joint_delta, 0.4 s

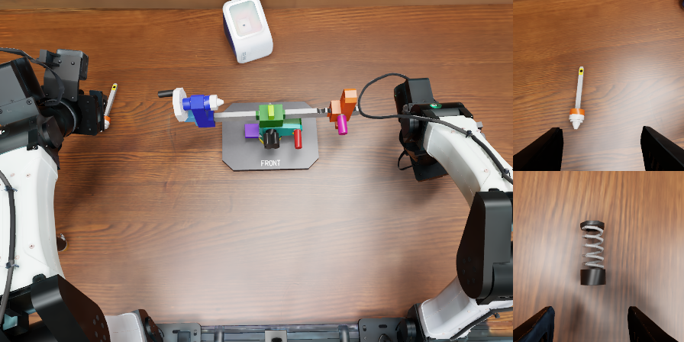R joints 1 105 68 -52 29 85, 335 -326 64, 5 -49 -87, -99 -11 1, 48. L joints 19 90 73 -34 16 19, 418 335 200, 67 -8 -74, -13 -99 -1, 52. Camera 49 44 896, 31 -1 -95, -2 -100 0

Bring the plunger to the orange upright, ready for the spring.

R500500500500500500501 L535584445603527545501
